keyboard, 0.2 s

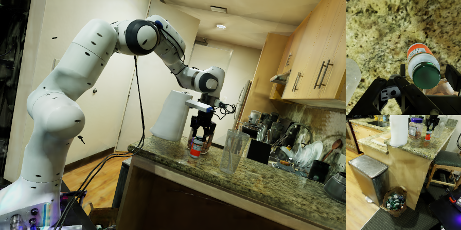R 196 241 1071, 3 100 2, -66 0 75, 62. Camera 341, 4 15 99, 97 -26 0

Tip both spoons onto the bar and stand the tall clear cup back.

-
